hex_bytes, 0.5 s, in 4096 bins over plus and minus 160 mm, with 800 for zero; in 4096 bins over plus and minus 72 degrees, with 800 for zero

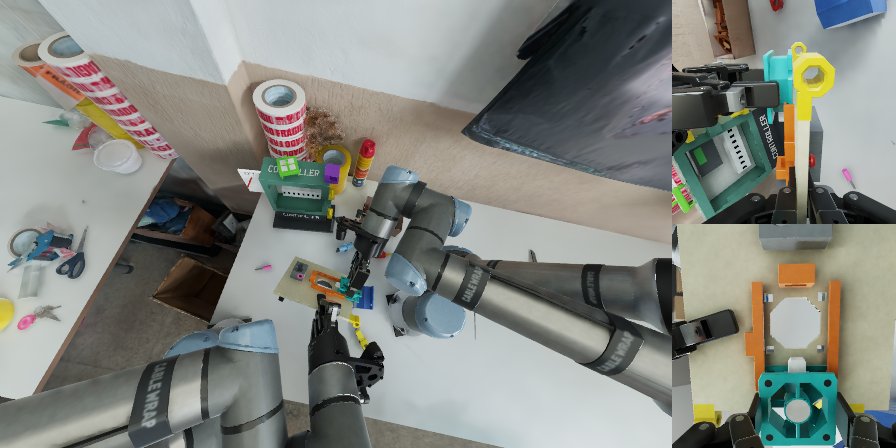R 80 556 49, -29 64 -71, 15 76 63, 60. L 3 517 13, -12 69 71, -30 66 -69, 8. Camera 762, 7 92 38, 100 -7 0

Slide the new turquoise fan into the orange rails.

8098048048018037FDC3D800800800800800800FFF
